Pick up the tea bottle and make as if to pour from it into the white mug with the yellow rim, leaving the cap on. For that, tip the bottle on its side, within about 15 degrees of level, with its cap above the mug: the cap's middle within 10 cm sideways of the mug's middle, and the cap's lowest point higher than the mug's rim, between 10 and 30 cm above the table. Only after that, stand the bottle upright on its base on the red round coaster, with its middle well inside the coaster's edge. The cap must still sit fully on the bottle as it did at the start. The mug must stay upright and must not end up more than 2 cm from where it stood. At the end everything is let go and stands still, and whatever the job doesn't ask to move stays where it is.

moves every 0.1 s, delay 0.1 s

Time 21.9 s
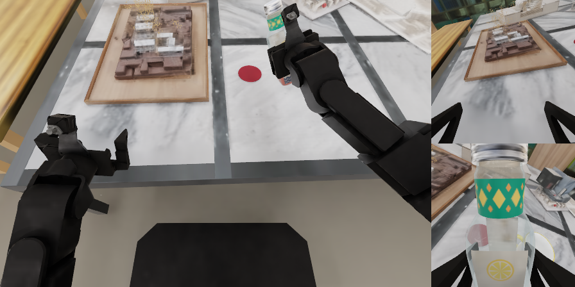C561 R546581368491531595590462521056e607577272 L439590307495531595598518500100e426598188

R548498508516502481490
R551505512513503478490
R551510514510503476490
R552514517506503474490
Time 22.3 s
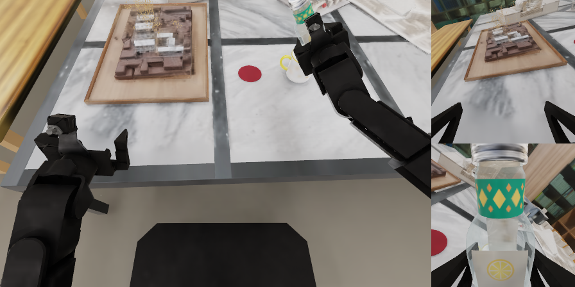C561 R564576371496506600576436507056e617572267 L439590307495531595598518500100e426598188

R552512519505504472490e513487498
R552509522504505472490e508487502
R551512522501507475490
R552512523500508473490
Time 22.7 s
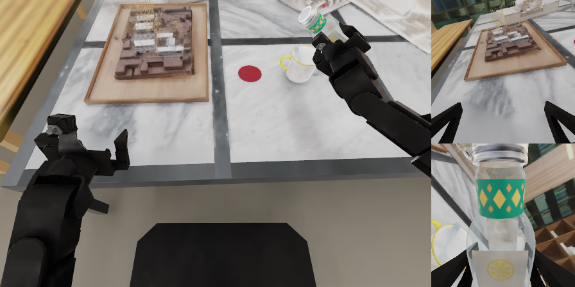C561 R583580379500499600542409499056e622566267 L439590307495531595598518500100e426598188

R550515523499508473490
R545519521497508474490
R542520520495508476490
R532514515496506483490
